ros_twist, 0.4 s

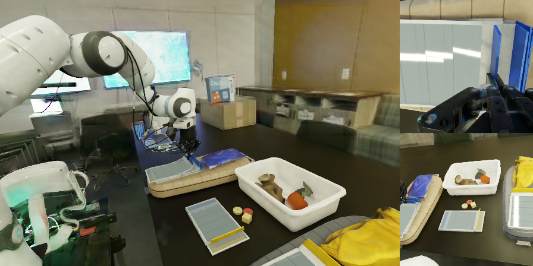R 571 434 136, -5 1 -100, 100 2 -5, 4. Camera 299 -452 546, 34 89 -29, 92 -38 -7

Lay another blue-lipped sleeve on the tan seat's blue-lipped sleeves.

twist: {linear: {x: 0.022, y: 0.000, z: -0.021}, angular: {x: 0.01, y: -0.02, z: -0.01}}
gripper: {position: 0.000}
